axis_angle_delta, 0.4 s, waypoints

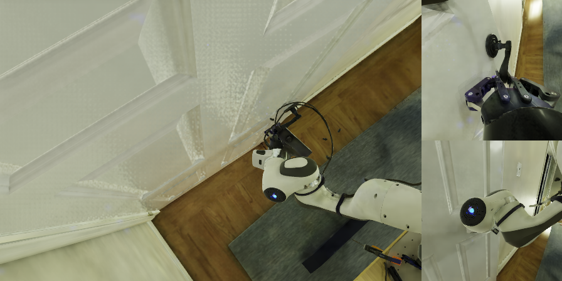R 755 144 54, 45 -65 -61, -89 -22 -41, 22. Camera 715 532 1284, 14 -12 -98, -65 -76 0

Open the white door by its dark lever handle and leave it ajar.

position: -7.8 2.1 0.2; rotation: 0.96 -0.01 -0.28 17.5; gripper: 0.0
